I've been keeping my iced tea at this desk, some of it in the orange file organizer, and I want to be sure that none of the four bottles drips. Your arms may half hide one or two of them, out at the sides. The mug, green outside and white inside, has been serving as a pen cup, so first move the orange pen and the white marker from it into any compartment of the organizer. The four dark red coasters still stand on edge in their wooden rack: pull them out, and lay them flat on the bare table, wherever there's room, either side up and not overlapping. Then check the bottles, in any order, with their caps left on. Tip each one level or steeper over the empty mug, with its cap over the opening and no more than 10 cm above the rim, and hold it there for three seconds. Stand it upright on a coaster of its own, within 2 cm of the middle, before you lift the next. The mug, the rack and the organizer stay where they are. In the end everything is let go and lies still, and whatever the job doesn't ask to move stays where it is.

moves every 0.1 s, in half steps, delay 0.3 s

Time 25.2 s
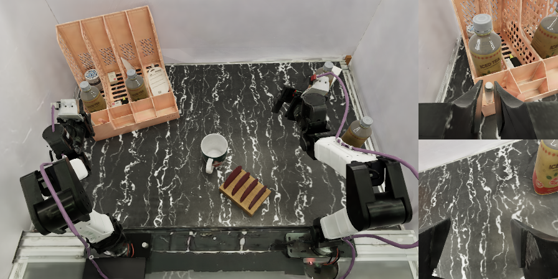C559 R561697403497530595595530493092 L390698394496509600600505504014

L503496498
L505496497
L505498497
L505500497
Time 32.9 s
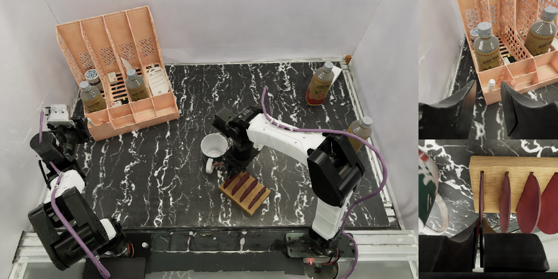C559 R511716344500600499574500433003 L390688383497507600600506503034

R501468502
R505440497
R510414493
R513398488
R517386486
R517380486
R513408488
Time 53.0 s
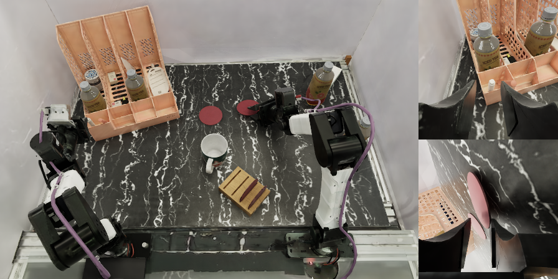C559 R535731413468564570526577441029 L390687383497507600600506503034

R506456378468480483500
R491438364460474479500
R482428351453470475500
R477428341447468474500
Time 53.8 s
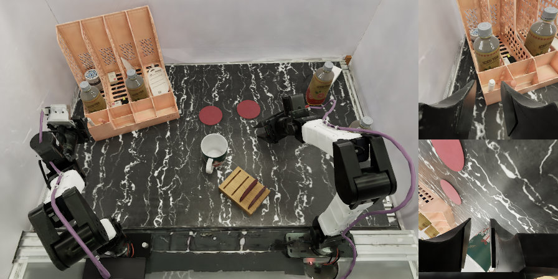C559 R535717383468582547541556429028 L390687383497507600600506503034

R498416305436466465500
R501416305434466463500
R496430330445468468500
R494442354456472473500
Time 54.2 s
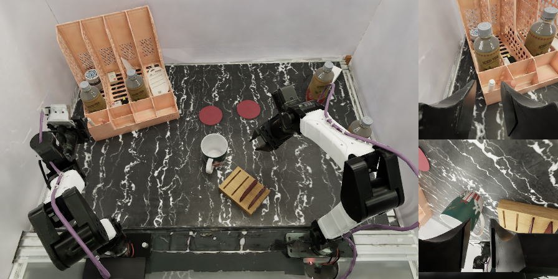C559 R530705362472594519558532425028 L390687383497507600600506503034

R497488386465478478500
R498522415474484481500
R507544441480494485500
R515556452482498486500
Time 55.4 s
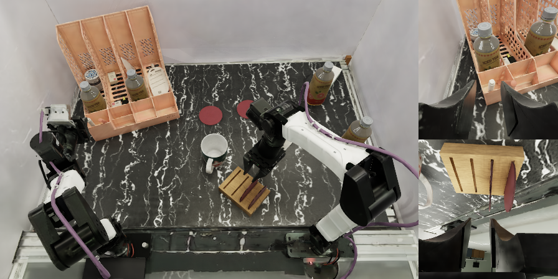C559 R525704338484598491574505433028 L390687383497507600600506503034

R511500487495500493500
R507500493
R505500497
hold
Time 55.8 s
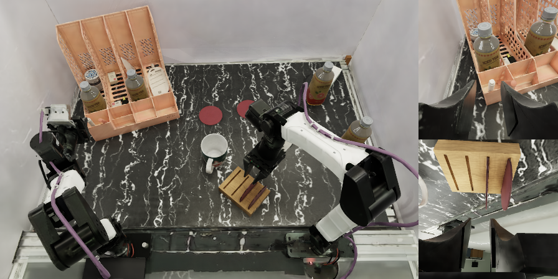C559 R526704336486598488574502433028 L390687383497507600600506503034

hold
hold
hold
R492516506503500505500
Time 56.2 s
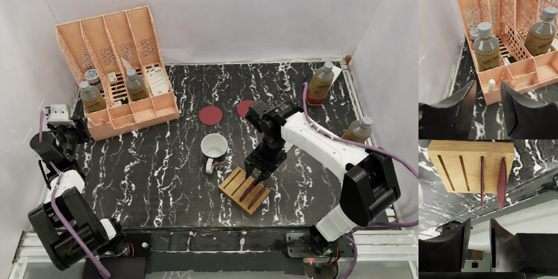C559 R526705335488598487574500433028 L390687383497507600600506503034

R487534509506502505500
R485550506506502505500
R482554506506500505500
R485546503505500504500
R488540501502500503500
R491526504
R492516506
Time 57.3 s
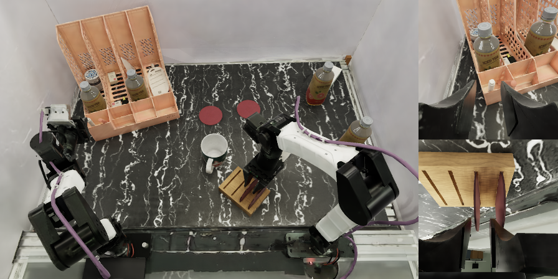C559 R526715333489598486574499433028 L390687383497507600600506503034

R493504505502500503472
R496504501501500502472
R497502500501500502483
hold
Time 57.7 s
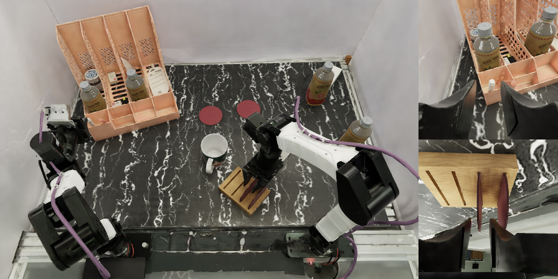C559 R525715333488598488574501433018 L390687383497507600600506503034

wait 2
R502472496
R504444492
R509422489497498500498
R514400485496498498498
R515386487
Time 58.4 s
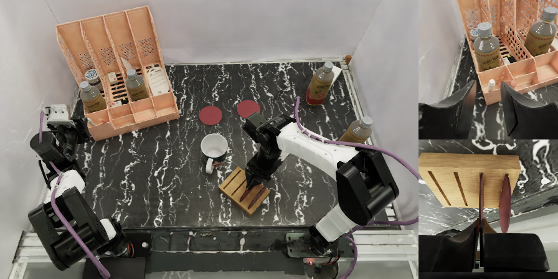C559 R525714333488598487574501433003 L390687383497507600600506503034

R515384487
R510406490500498500498
R510430493501500502498
R511456492
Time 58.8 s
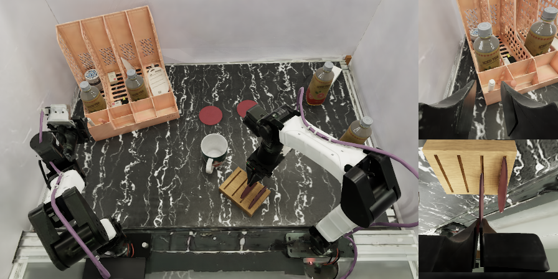C559 R525703333488598487574500433003 L390687383497507600600506503034

R510466493
R506468498
R504468502505498504498
R502468503506498505498
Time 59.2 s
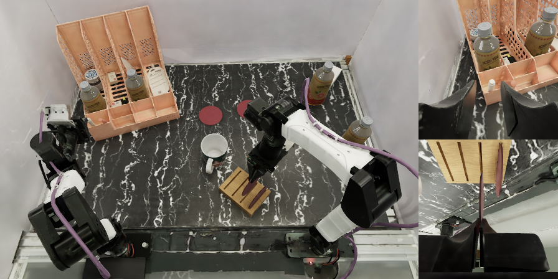C559 R526698332489598485574498433003 L390687383497507600600506503034

R501472502506498505498
R502482499
R503494498
hold
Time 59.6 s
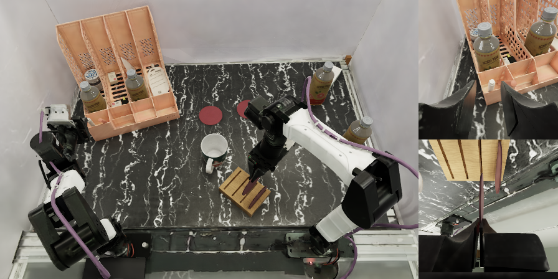C559 R526695332488598488574501433003 L390687383497507600600506503034

R500504503
R498504504
R498504504
R498504504
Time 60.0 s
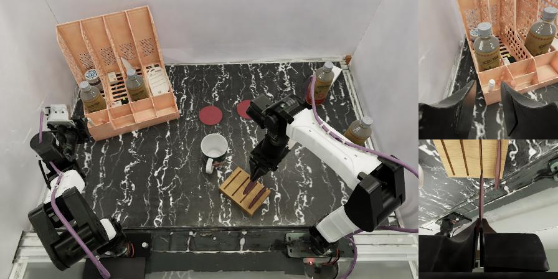C559 R526694332487598488575502433003 L390687383497507600600506503034

R498504504
R498504504
R498504504
R498504504
R498502504
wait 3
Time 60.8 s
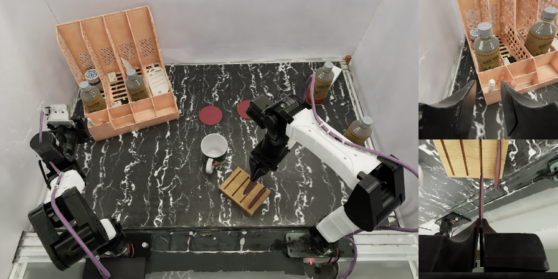C559 R526694332488598488575501434003 L390687383497507600600506503034

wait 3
R494504529513502508499
R485508558526504516499
R484514595542508524499
R485518617552510532499
R496520636563512536498
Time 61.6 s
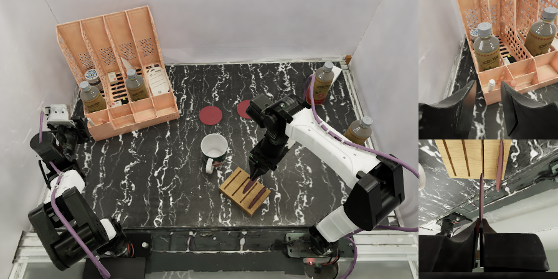C559 R525695335485598492574506433003 L390687383497507600600506503034

R498514652572514542498
R501512652575514542499
R498508652576514541499
R491512639570512539499
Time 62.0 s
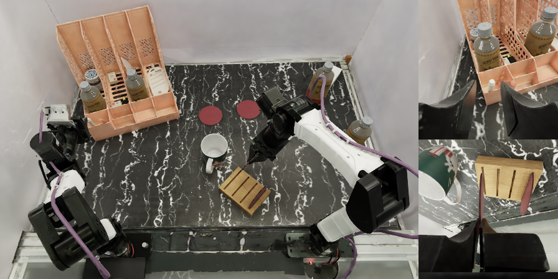C559 R527699352473595516565530430003 L390687383497507600600506503034

R487512630565512539499
R480512616561510537499
R476516604556508536499
R477534578547506531499
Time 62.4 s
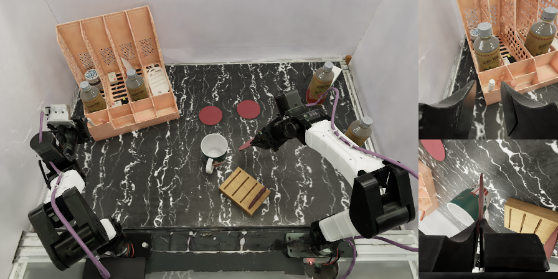C559 R529705371462581544551558436003 L390687383497507600600506503034

R480544558539504526499
R485546538526502519499
R489544525519500513499
R488522518515500511499
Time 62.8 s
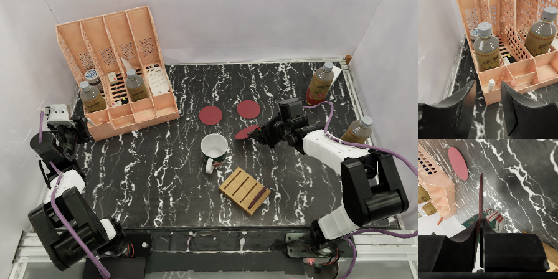C559 R528715382456569558541573445003 L390687383497507600600506503034

R491510511513500508499
R492500506509500506499
R496500501506500505498
R496500498505500504498
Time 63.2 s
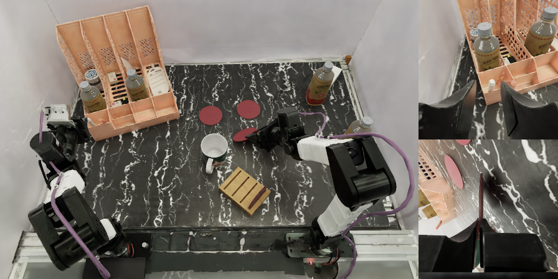C559 R528722385454564561539577449003 L390687383497507600600506503034

R496500498505500504498
R498500497505500504498
R498500497505500504498
R498500497503500505527
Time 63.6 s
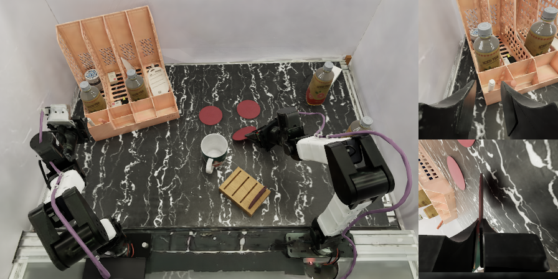C559 R527722385454564562539577449003 L390687383497507600600506503034

R496498498502500503527
R497498500501500502522
hold
hold
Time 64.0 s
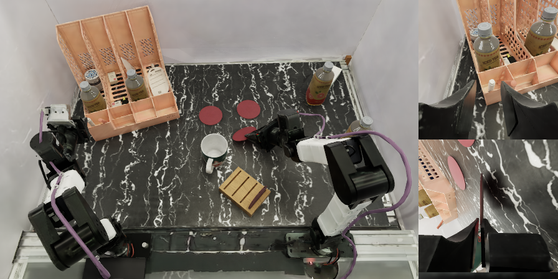C559 R527723385453562563538578451028 L390687383497507600600506503034

R498500497
R498502497
R498502497
R498502497
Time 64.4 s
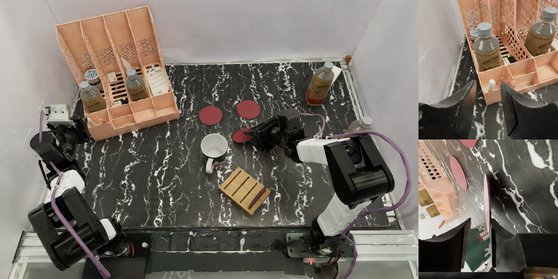C559 R527722385453561564537579451029 L390687383497507600600506503034

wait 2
R505510494503500500500
R509518489506498501500
R516522478506498501500
R520518473507496503500
R530514463503498500500
R539510455498498497500
R542500438491498491500
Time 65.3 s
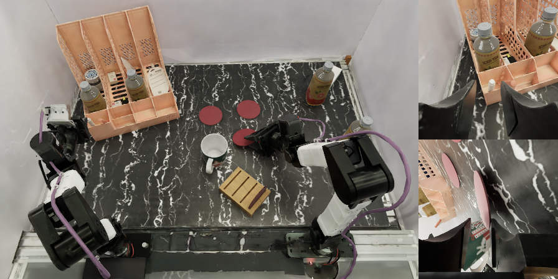C559 R529728379453563562537578449029 L390687383497507600600506503034

R544490424486496488500
R531470416478494479500
R520460414469492473500
R509454410461490466500
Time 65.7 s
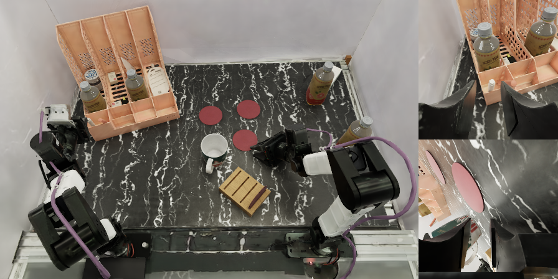C559 R534729372454566560537575446029 L390687383497507600600506503034

R506448412458490461500
R507444404454490457500
R516444392452492453500
R523442380446494448500
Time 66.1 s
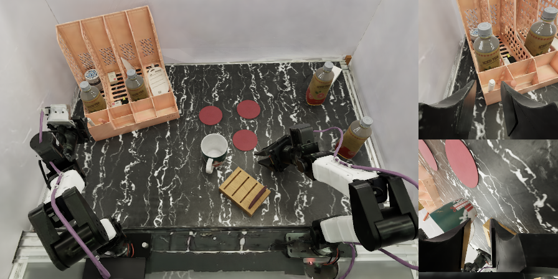C559 R534719361458576550546565439029 L390687383497507600600506503034

R528438374443494445500
R528428371445494444500
R532424369445494441500
R525438381453494445500
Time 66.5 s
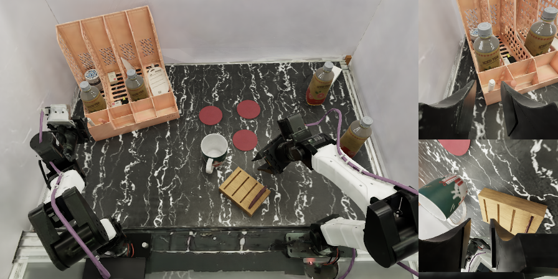C559 R531706347471591528562540433029 L390687383497507600600506503034

R520450397462494451500
R521494423472496461500
R525526445477498467500
R528548467485502476500
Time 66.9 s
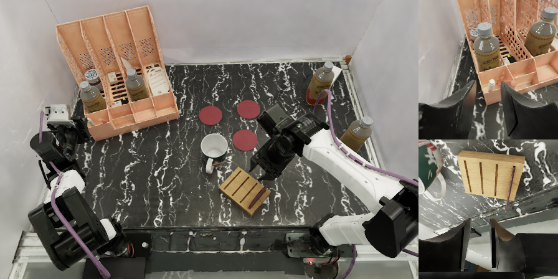C559 R527696333486599509573516434029 L390687383497507600600506503034

R529558479490502480500
R525544487496502484500
R516522496499500488500
R513506501501500492500
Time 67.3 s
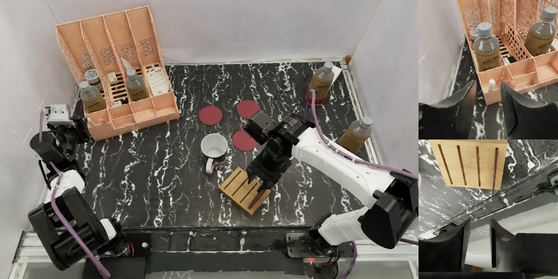C559 R529703327494600500574505433029 L390687383497507600600506503034

R514504500500500490500
R516504496499500488500
R518504494499500488500
R516504496499500488500
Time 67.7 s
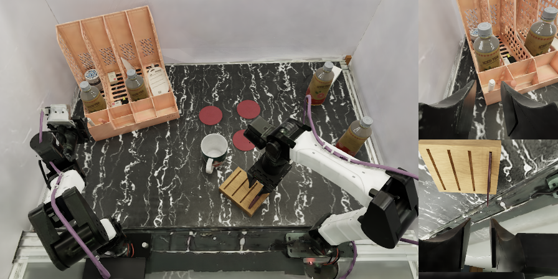C559 R528704327494600501574505433029 L390687383497507600600506503034

R515502494499500491500
R513502493498500494500
R507500495
R503498498
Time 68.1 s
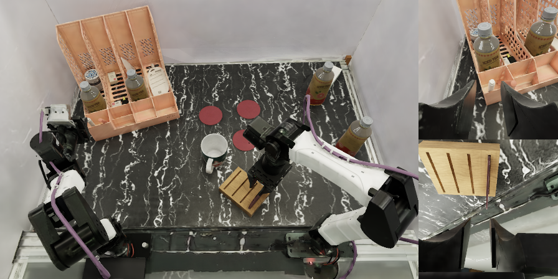C559 R530704327498600501574503433029 L390687383497507600600506503034

hold
hold
hold
hold
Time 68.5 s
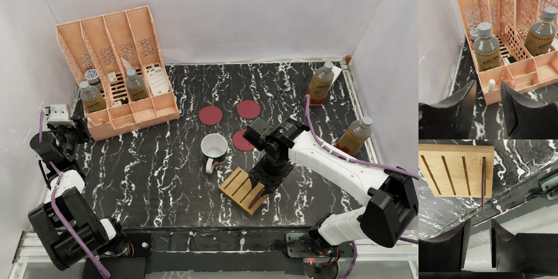C559 R531704327499600500574501433029 L390687383497507600600506503034

R492512506503500505500
R488524511509502509500
R489544508506502508500
R490558507503502505500
R492550506502500503500
R495544503501500502500
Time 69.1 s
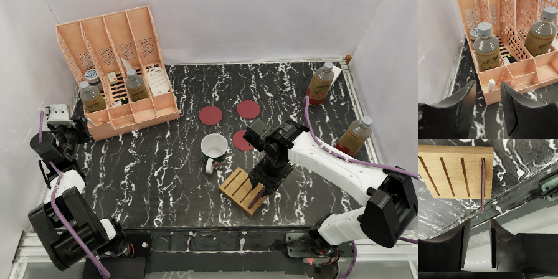C559 R531708327499600500574501433029 L390687383497507600600506503034

R493528505
R493518505
R492510506
R493508505
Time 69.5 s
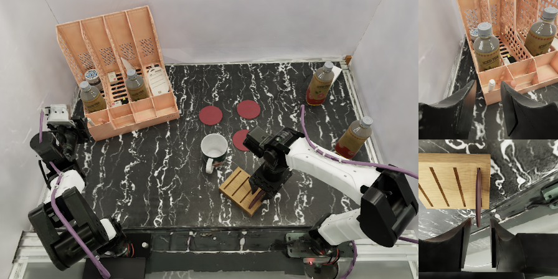C559 R532714326500600499574499433029 L390687383497507600600506503034

R495508503
R497508502
R496506501501500502472
R496504501501500502472
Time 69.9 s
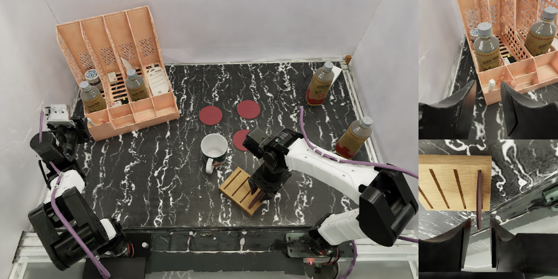C559 R531715326499600500574500433029 L390687383497507600600506503034

R498502501501500502483
hold
hold
hold
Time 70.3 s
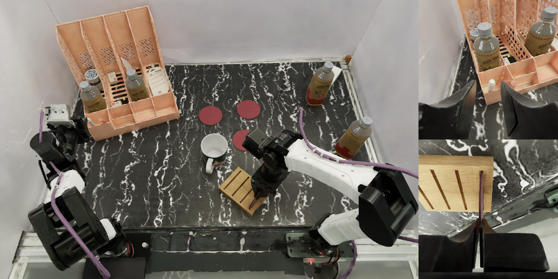C559 R531715327499600501574501433003 L390687383497507600600506503034

R505472497
R509444491499500498499
R510418490
R512396489496500498498
R509410491500500500498
R508434494
R509460491
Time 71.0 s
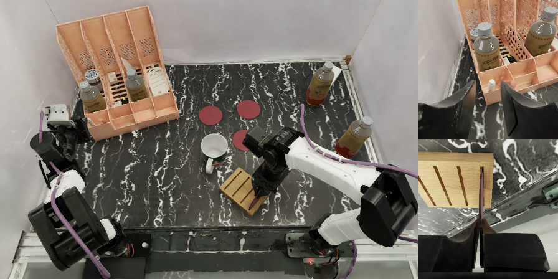C559 R531709327499600500574501433003 L390687383497507600600506503034

R507468495
R503472498
R500472500
R500474503
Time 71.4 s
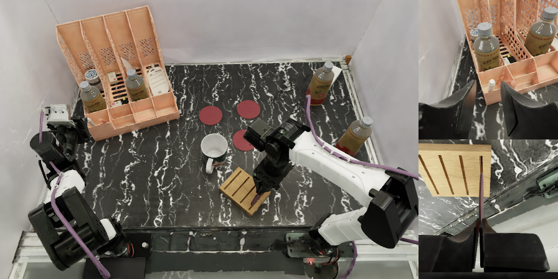C559 R532704326500600499574499433003 L390687383497507600600506503034

R500474503
R500478503
R502486499
R503494498
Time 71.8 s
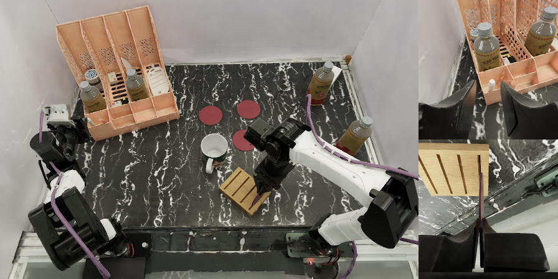C559 R531702326500600500574500433003 L390687383497507600600506503034

R502496499
hold
hold
hold
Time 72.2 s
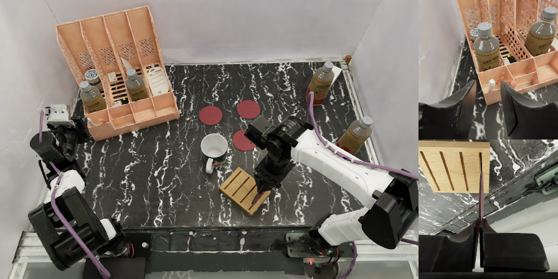C559 R532701326500600500574500433003 L390687383497507600600506503034

hold
R498498528511506509498
R498496556522510514498
R504492598540522521498
R512494629550530525499
R530500665564542528498
R545510687571552530498
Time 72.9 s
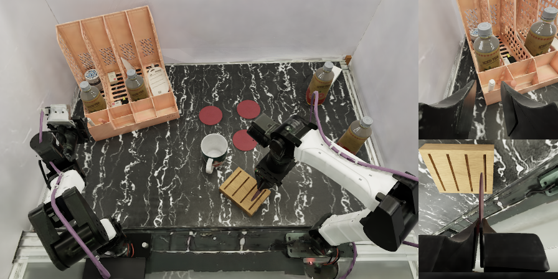C559 R532699331494600507570509429003 L390687383497507600600506503034

R561516695577556531498
R565514700579558532498
R566516689577556531498
R568514680574554531498
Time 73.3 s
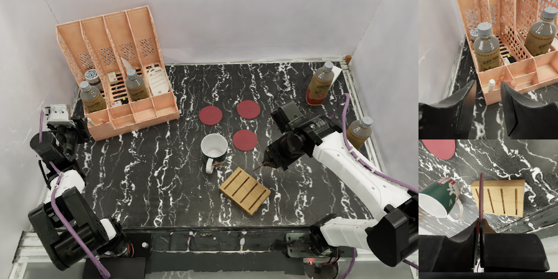C559 R542700355488591541543542420003 L390687383497507600600506503034

R565514660570548529498
R567516644564544528498
R556532612554534520498
R551542589544528517498
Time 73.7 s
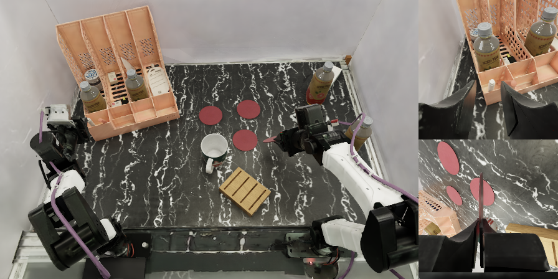C559 R552706374492577564519564425003 L390687383497507600600506503034

R531550557533516511499
R517552537523510505498
R507534527518506504499
R505520524515504504499
